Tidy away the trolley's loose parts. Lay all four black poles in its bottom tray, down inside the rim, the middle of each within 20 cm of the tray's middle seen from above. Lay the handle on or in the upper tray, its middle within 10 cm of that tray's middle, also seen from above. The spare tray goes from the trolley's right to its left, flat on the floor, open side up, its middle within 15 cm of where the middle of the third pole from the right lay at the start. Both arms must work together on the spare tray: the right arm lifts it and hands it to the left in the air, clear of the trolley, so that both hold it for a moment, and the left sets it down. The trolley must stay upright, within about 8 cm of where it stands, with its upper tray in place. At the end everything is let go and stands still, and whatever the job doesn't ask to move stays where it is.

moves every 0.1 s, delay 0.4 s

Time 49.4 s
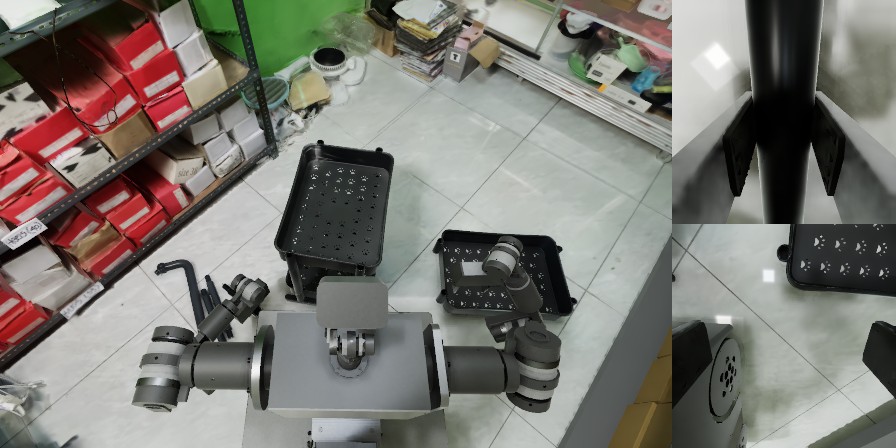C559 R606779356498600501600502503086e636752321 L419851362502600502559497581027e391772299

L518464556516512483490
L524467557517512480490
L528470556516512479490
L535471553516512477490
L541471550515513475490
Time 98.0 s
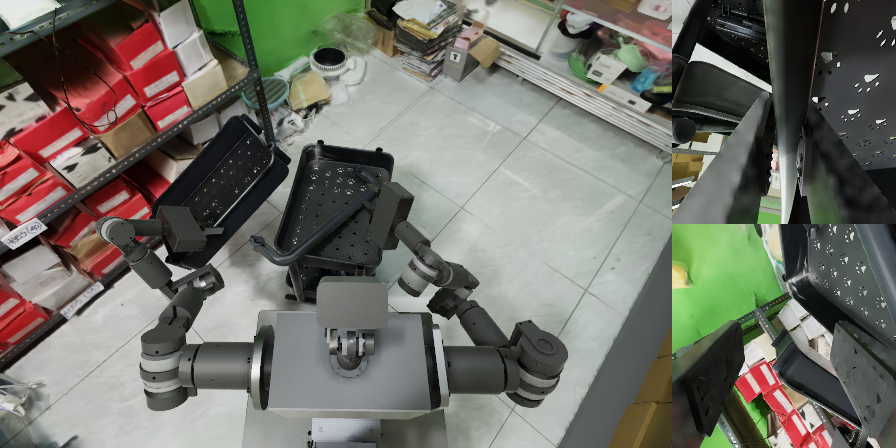C559 R521710402460538583478584451048e588736345 L403750390566565538440515578009e388749334

L474548462498503508491
L477549462498504509491
L479550462499505510491
L482552463499506512491
L484553464499506513491e506512454
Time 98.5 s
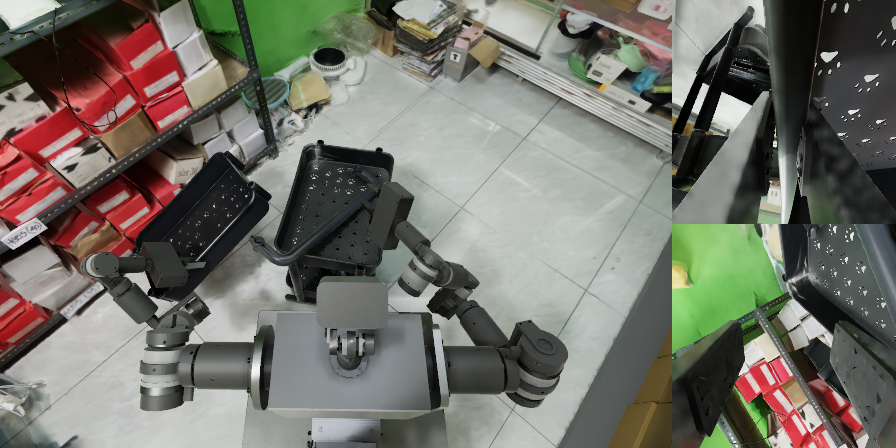C559 R521710402460538583478584451048e588736345 L386774371561571535440513579009e381761312

L486554465499506513491
L488556466499506512491
L491558470500506512491
L493559473500505511492
L495552480500503508492e525505481
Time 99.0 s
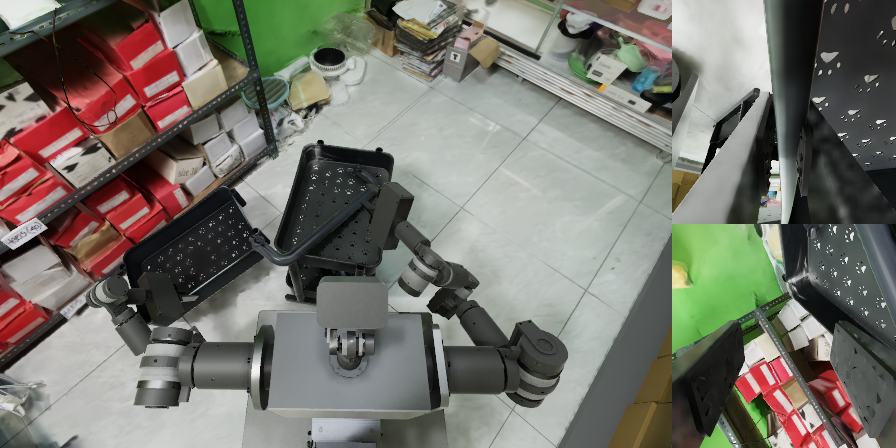C559 R521710402460538583478584451048e588736345 L376802352546584529447500585009e384768290

L497546486499502506491e523504490
L500537492500502503491
L501529495500501502492
L501521498
L501515499
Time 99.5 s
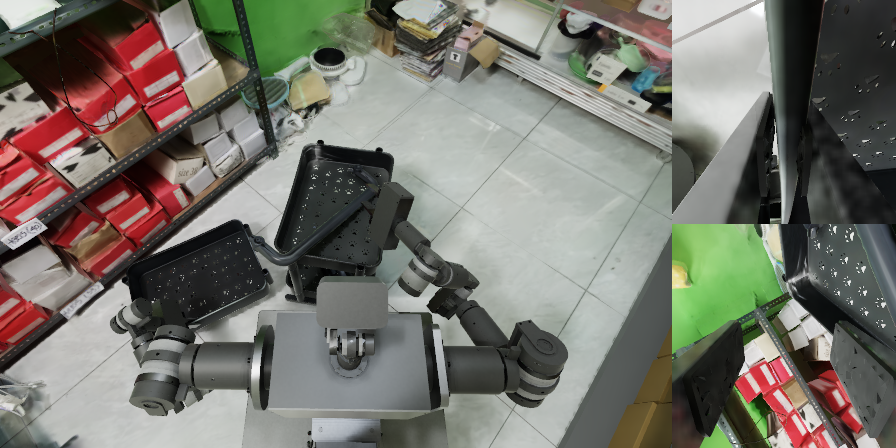C559 R521710402460538583478584451048e588736345 L372831340532591526454491589009e393771274

L500507499
hold
hold
hold
L501500500501501500539
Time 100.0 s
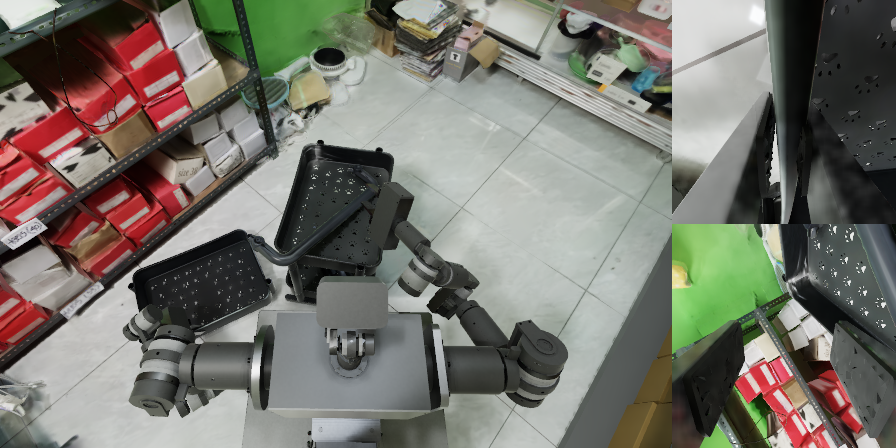C559 R521710402460538583478584451048e588736345 L372842338531592525455491589009e397772272

L501500500501501500539
L500500500500500499520
hold
hold
hold
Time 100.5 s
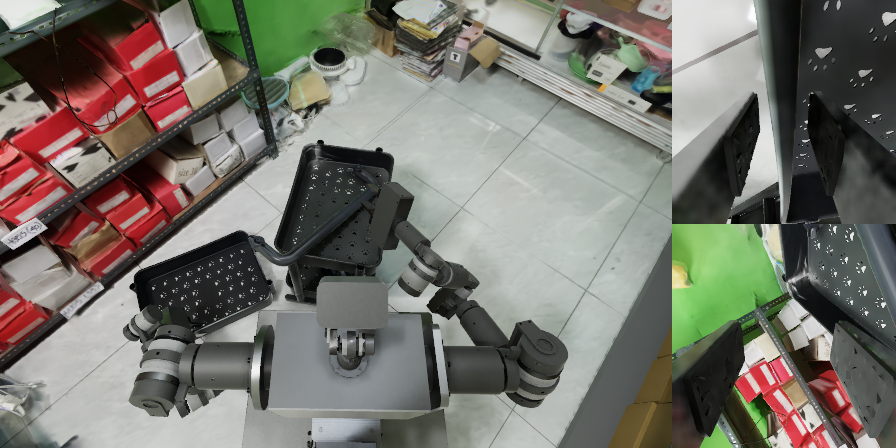C559 R521710402460538583478584451048e588736345 L372842339531591526456489589047e396772272

L498493498
L495485496
L491473492
L487463489
L486460488
L486460488e489498506
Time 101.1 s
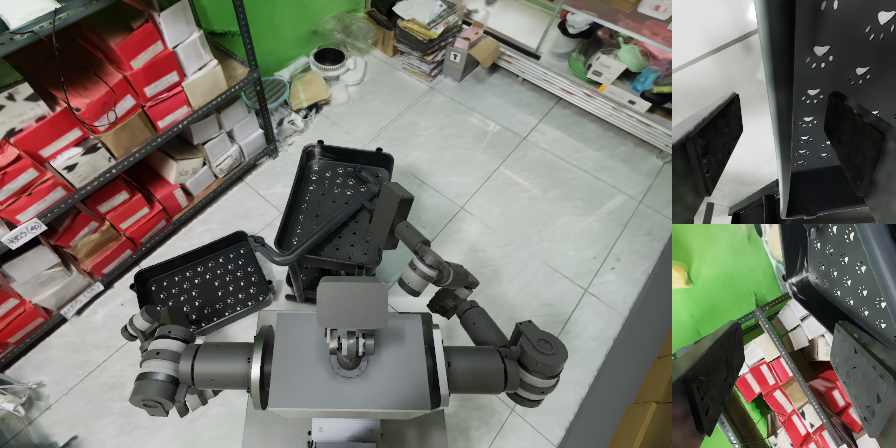C559 R521710402460538583478584451048e588736345 L371838339532591526457489589047e395771272

L490470491e493499509
L494480495
L497490498
L499498500
hold
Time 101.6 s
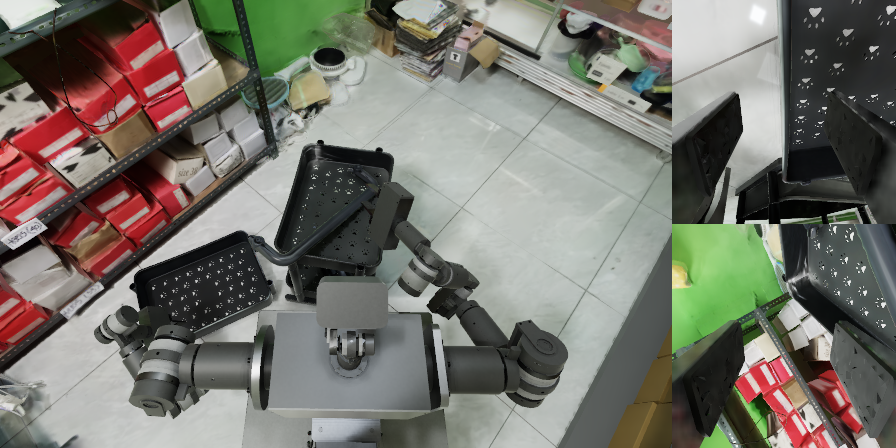C559 R521710402460538583478584451048e588736345 L364818332532591526456490589047e390770272

hold
hold
hold
hold
hold
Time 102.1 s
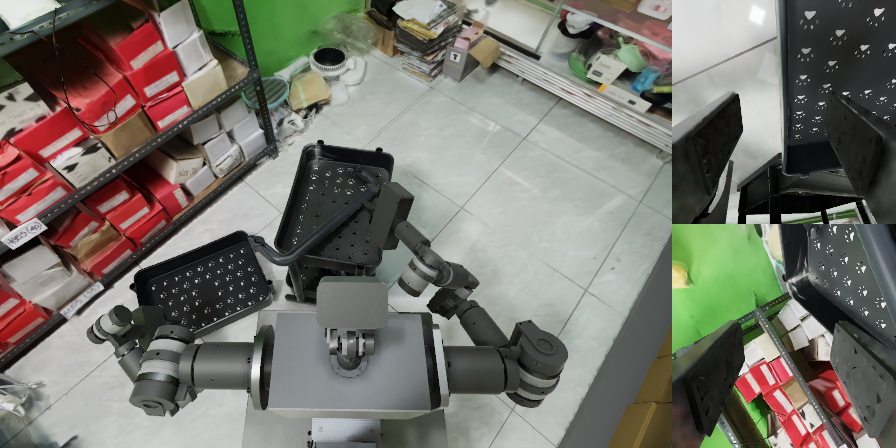C559 R521710402460538583478584451048e588736345 L363817332531591526456490589047e389770273

hold
hold
hold
hold
hold
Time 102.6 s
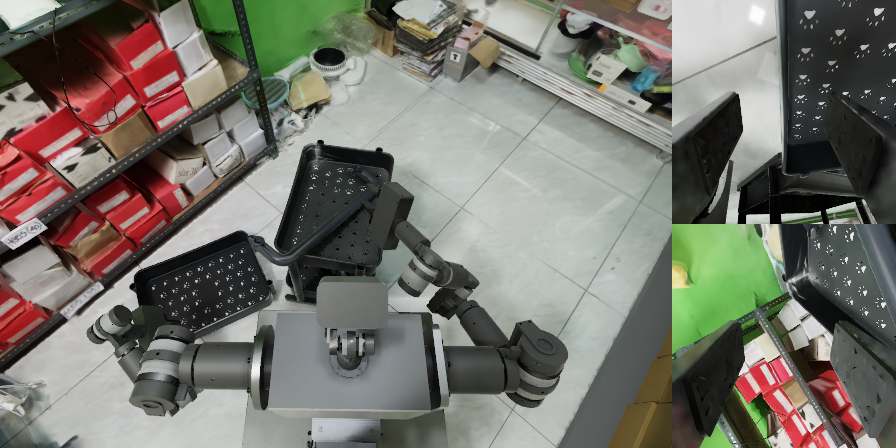C559 R521710402460538583478584451048e588736345 L363817332532591526456490589047e389770273

hold
hold
hold
hold
hold
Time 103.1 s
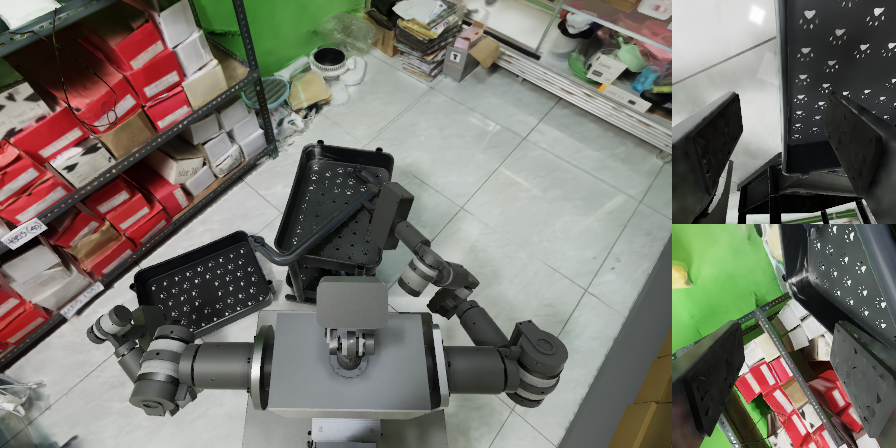C559 R521710402460538583478584451048e588736345 L363817332532591526456490589047e389770273

done
